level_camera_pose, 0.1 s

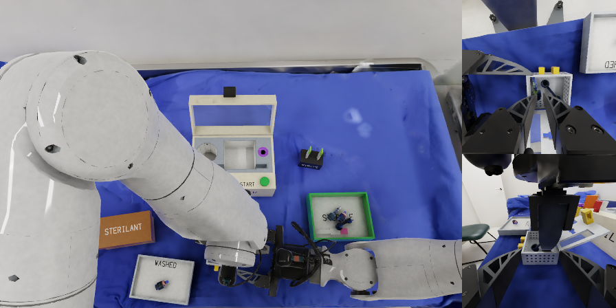R 22 803 74, -95 27 15, 16 0 99, 60. L 0 791 88, -1 100 1, -99 -2 15, 21. Camera 825, 0 93 37, 100 0 0
R505701269405527515516500599060 L500698272499600501401498515021

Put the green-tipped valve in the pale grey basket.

R505701269405527515516500599019 L500697272499600501401499515020
